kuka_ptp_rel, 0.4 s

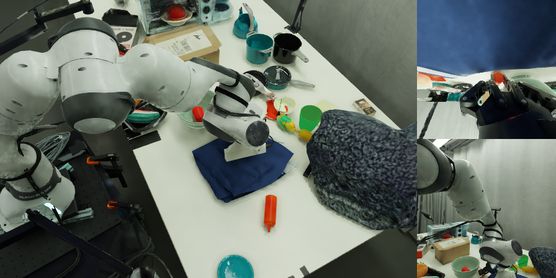R joints -33 43 25 -107 42 136 -128, 623 27 20, 12 69 -71, -99 16 0, 30. Camera 255 -604 929, 25 53 -81, 91 -42 0

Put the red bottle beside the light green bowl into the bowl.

PTP_REL {A1 0.18, A2 -3.75, A3 -0.36, A4 1.70, A5 -1.19, A6 -4.24, A7 3.88}
GRIP(0.4)
